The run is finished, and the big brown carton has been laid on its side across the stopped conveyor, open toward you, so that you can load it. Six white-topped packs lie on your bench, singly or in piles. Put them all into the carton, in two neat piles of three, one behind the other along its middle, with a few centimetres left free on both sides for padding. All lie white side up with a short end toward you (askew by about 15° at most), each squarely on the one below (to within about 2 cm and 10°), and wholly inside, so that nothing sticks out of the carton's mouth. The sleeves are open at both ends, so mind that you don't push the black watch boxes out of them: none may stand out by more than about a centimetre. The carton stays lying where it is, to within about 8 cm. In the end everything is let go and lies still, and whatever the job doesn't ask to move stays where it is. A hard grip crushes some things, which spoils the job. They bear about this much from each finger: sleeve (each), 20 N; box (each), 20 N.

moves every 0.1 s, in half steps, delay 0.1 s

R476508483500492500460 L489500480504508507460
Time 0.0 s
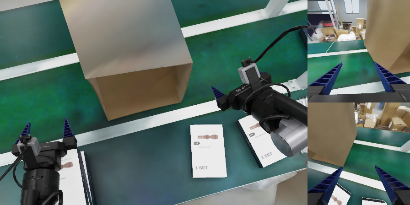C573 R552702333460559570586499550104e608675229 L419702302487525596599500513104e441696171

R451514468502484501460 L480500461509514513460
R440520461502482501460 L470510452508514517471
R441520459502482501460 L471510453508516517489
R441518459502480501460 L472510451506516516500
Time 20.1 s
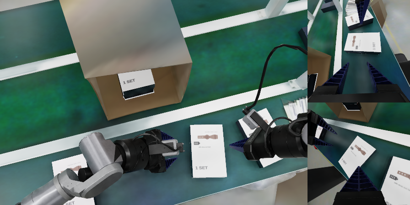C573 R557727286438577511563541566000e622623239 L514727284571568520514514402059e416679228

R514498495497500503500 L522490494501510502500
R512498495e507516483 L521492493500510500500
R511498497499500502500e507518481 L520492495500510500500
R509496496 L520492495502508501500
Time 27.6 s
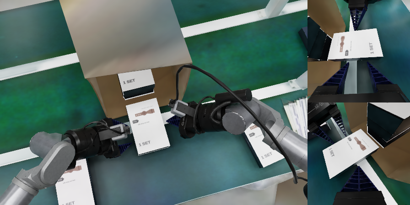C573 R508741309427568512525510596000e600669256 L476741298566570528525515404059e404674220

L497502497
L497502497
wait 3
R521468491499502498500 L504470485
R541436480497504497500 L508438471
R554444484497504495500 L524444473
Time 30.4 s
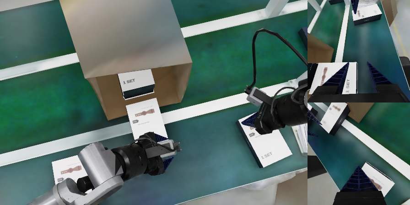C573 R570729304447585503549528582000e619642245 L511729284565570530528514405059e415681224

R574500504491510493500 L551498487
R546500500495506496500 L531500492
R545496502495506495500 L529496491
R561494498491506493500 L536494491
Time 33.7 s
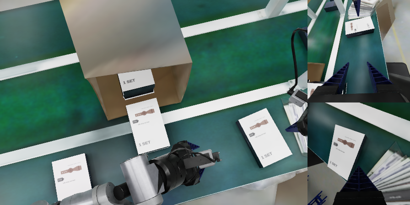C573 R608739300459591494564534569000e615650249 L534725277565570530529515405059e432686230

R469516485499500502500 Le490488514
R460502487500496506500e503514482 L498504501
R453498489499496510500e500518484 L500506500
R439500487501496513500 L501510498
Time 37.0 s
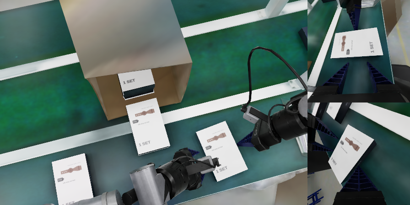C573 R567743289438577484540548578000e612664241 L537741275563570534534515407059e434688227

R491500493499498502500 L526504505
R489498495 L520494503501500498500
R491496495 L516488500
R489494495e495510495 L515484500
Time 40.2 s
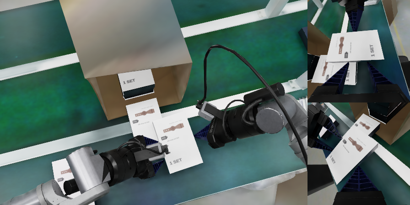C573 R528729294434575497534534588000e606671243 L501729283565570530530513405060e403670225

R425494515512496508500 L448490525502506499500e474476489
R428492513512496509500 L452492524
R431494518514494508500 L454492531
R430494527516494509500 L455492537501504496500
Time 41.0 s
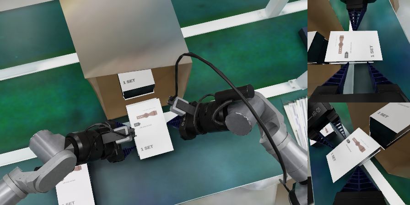C573 R507729304429570508528517594000e596678249 L481730294566570528526513404060e397662224

R480508513507496504500 L504500522
R483516508505496504500 L508508515
R488516499 L511508507
R491512495 L510506501
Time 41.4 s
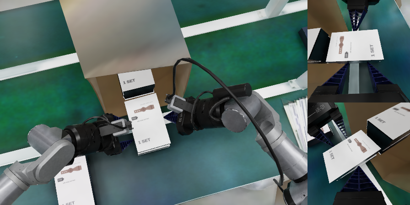C573 R505732310428568512525509597000e593679250 L478732299566570528526514404060e399663226

R497506495 L505502497
R503502497498500499500 L499500496500500500500
R507500498 L495500496
R508500500 L497498495
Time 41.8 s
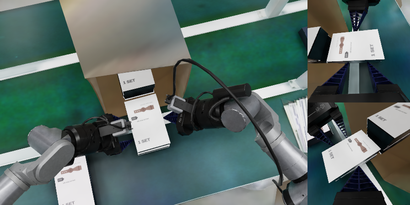C573 R505733310427568512524510597000e593680250 L478733299566570528526514405060e399664226

R510500501 L495498495
R514498502 L491496493
R516498502 L489496493
R512498503 L495498495
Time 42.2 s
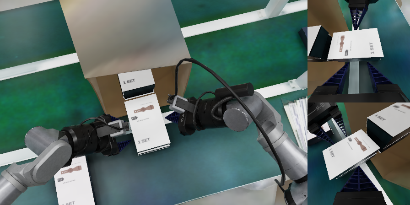C573 R507732310427568511524510597000e594679249 L476732299566570528526514405060e398663225

R506500502 L502498494
L505498497
L503500497
hold
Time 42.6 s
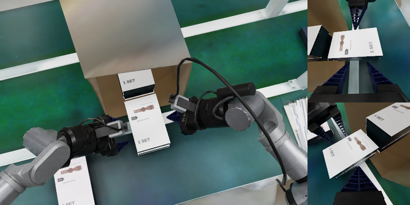C573 R508732310427568511524510597000e595679249 L475732298566570528526514405060e397662224

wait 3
R501470482 L489468480
R501438465496500499500 L476438460
R478448461497498497500 L458450455
R457472459497496497500 L453476452
R451484458494494498500 L453490458
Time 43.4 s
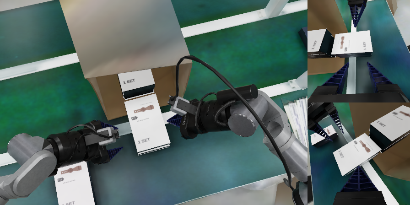C573 R506724304429570510525512596000e597677249 L469724290566570528526514404060e391656217

R448490461494496498500 L452492464
R443496459494496498500 L446498462
R436498453492494498500 L441502459
R458498472496496499500 L464500473
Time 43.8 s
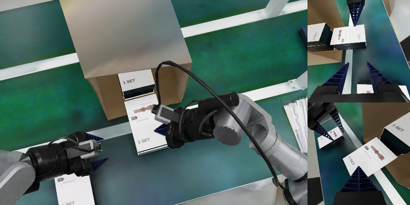C573 R496723296430571504523517596000e592679252 L458722282566570528526514404060e385651207

R458496472496496499500 L461500475
R449498465493498496500 L451498466
R436496455492496498500 L438504460
R460498472 L463502475
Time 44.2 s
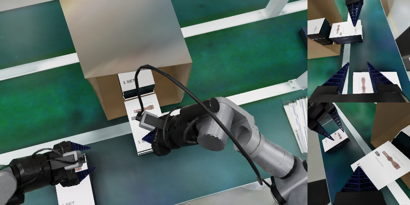C573 R488723290431573501522520595000e586681255 L450722276566570528526514404060e383647200

R460498470496496499500 L459502474
R450498463493496496500 L447500465
R438498454492494498500 L434504459
R461500475 L459504476
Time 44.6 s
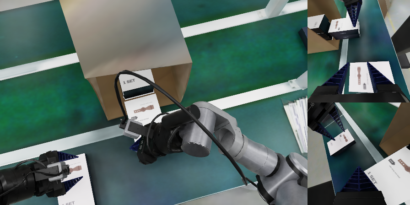C573 R477722282433574495520525595000e577683258 L440722268566569528525514404060e381641192

R462502473494498498500 L459504476
R451502466493498496500 L447502465
R440500454493496496500 L435508457
R464502473 L457506474
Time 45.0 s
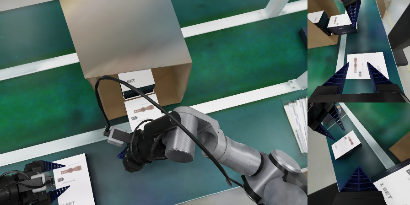C573 R467723276434575491519529594000e569685259 L431722262567569528525514404060e381637186

R468504473496498499500 L461508475
R465508470494498498500 L457506469
R460504464494496498500 L453510468
R469506477 L463508477
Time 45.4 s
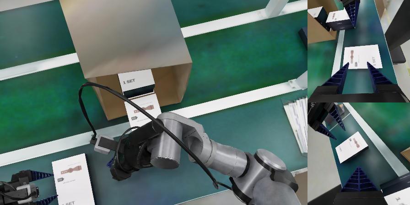C573 R460724269435575487518532593000e562686259 L422723256566569528525514404060e381634183

R476504481497498497500 L470506481
R482504483 L475504485
R483502485e492490512 L478504488
R485502488498500499500e496488515 L482504491
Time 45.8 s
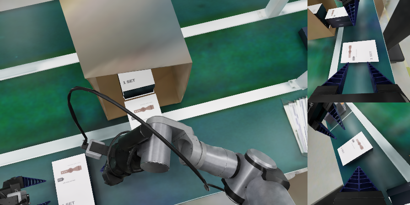C573 R455725266437576485518534592000e557686260 L417724252566569528526514404060e381633181

R489502493 L484502491
R490502491 L486502492
R489500489498498499500 L486504492
R488500491 L486504492
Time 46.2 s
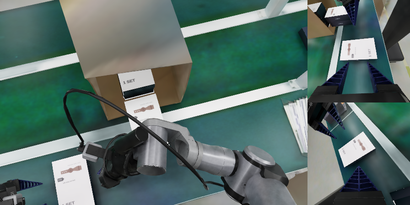C573 R454725264437576484518535592000e556684261 L415725250566570528526514404060e381633180

R491500493 L489502495
R495500495e503490513 L492500498e499490504
R497500497e503490513 L496500501
L496502501
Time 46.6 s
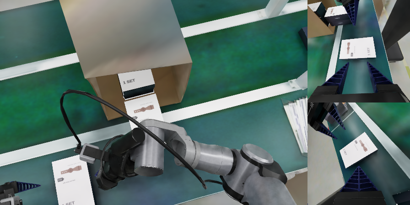C573 R452725263437576483518535592000e555684262 L414725249566569528526514404060e381632180

hold
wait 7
R496530499 L504528501
R490560497 L506558502
R495572495 L510566503
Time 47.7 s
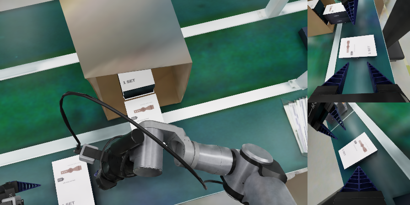C573 R451729263437576484517535592000e555684262 L413729249566570528525514404060e381635181

R491566493 L513560506
R487562494 L519558505
R491538495e495496505 L514536504
R489516495e492490514 L517512505
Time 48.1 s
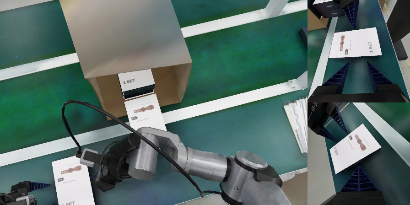C573 R448741262437576483518535592000e553687258 L416742250566570528526514404060e383646182

R481508495 L525506509
R480502490499500502500 L530502504501502496500
R485494494499500504500 L524496502
R491490495e500488515 L518492503
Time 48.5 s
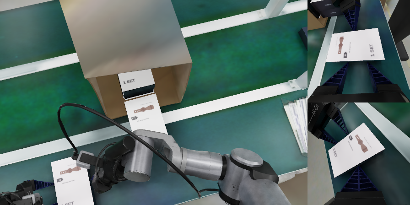C573 R446743261437576483518535592000e551686260 L418743251565570528526514404060e383648182

R491486495e501486519 L518486501
R491470495 L518472501
R489454495 L516458500
R491454495 L516460500
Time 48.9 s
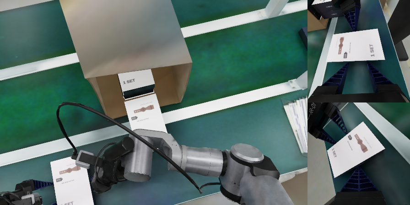C573 R446740261438576484518535592000e551683263 L419740251565571528526514405060e383645182

R491462495 L516468500
R491476495e500488515 L516482500
R491484495e501490513 L516490500
R491490493 L516494500
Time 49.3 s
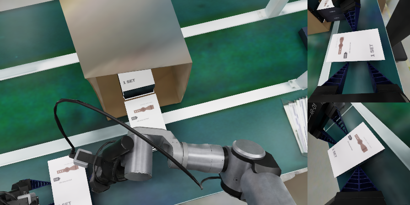C573 R446736261437576484518535592000e552681265 L418736251565571529526515405060e382641181

R491490495 L516494500
R491488495 L516494500
R491488495 L516494500
R491490495 L515494500
R491490495 L515494500
R511466499 L536470504
R530440504 L556446509
R537430508 L563434513500502494500
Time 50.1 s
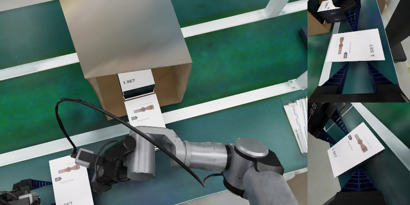C573 R447734261437576483518535592000e553681266 L420734251565571528526514405060e382639181

R537432508 L563436511
R543446518 L567450520
R548460528503500505500 L572462532
R532474519505500505500 L558474524
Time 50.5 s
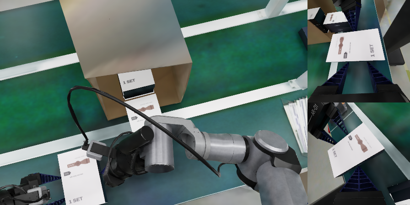C573 R459722266437576484518535592000e563676270 L432722255565570528527513405060e381631183

R533486522505500505500 L557486526
R543490531504500507500 L567494535
R550492538507502506500 L573490543
R548492536507502506500 L571490542503504497500
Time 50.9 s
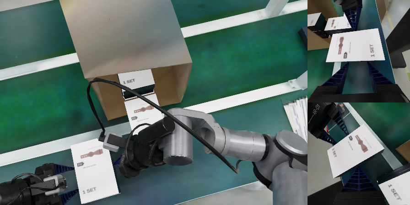C573 R468721272435575487518531593000e574674269 L441721262565570528527513405060e381635188

R548492536507502506500 L571490542
R548494536505504505500 L572488540
R546492536505502505500 L572490540
R548492536507502506500 L574490541
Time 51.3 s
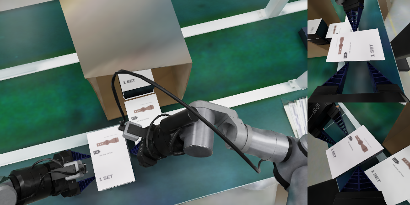C573 R480721281434575493520527594000e585671266 L453721271565570528527514405060e382642197

R546492537507502506500 L571490542
R546492536506502508500 L570490540
R546492537506502508500e538492475 L571490542
R546494537505502505500e532494475 L572490540
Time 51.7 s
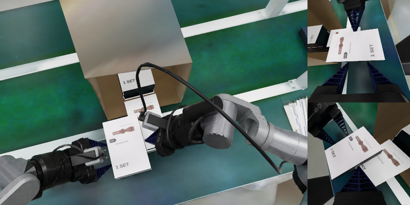C573 R492721290432573498520522595000e595667262 L465721279565570528526514405060e385649208

R543492539505504505500 L569490544
R542492543507504506500 L568490546
R536492537506502508500 L559490541
R515494544510504509500 L541490547
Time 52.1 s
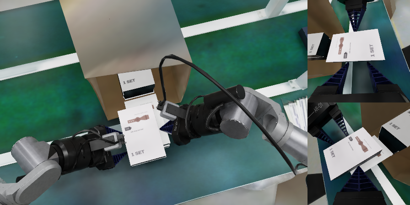C573 R503721299431572503522517596000e601665258 L476721289565570528526514404060e391655219

R499496549512504509500 L525492552
R492496537508502508500 L517492542
R489502524504502507500 L515500529
R486508519504502507500 L514508525
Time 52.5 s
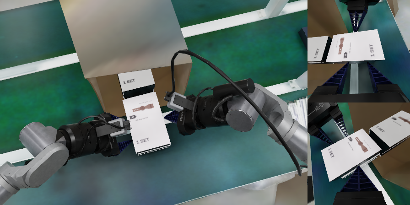C573 R505721307428569509524512596000e602665257 L478721297566570528526514404060e395657225

R487504509503500505500 L513504512
R490504497 L514502502
R491508495 L513504497
R499506498499500502500 L507504496501502498500
